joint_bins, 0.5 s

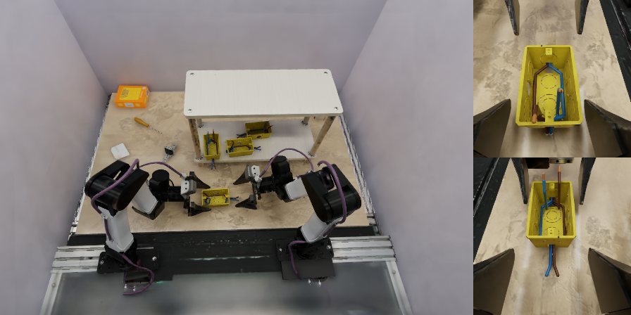R joints 17 93 21 34 -70 -37, 209 -80 60, -3 98 -22, 100 3 -1, 86. L joints -28 111 19 71 60 19, 208 34 36, 1 -98 -18, -100 -1 2, 86. Camera -166 -26 983, 50 -6 -87, -7 -100 3

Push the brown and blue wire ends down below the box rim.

149 152 128 178 142 159 255 153 100 122 78 153 153 254
